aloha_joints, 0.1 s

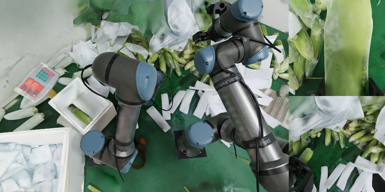R joints -73 -54 -111 -78 83 15, 376 -304 680, 49 1 -87, 2 -100 0, 88. L joints -118 -121 -129 -1 107 6, 446 -53 217, 43 8 -90, -46 -84 -29, 63. Camera -195 13 1270, 46 -2 -89, -7 -100 -1
[-2.061, -2.106, -2.249, -0.017, 1.866, 0.104, 0.72, -1.266, -0.946, -1.943, -1.353, 1.454, 0.257, 1.00]

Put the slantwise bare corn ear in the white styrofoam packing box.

[-1.925, -1.909, -2.387, -0.064, 1.745, 0.082, 0.27, -1.266, -0.946, -1.943, -1.353, 1.454, 0.257, 1.00]
